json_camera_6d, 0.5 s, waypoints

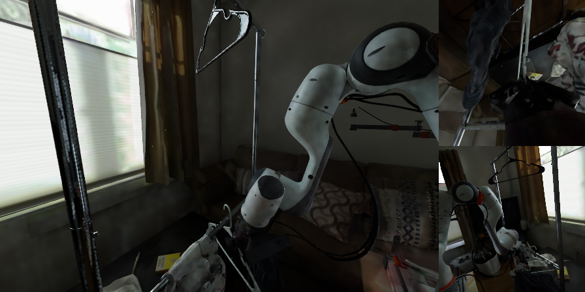R 65 379 616, -20 80 56, -90 9 -43, 7. Camera 802, -1 -98 -18
{"arm": {"position": [0.065, 0.379, 0.616], "rotation": [0.396, 0.591, -0.703, -0.897, 0.086, -0.434], "gripper": 0.007}}

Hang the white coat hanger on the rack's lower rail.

{"arm": {"position": [0.067, 0.405, 0.620], "rotation": [0.375, 0.630, -0.680, -0.903, 0.083, -0.421], "gripper": 0.000}}
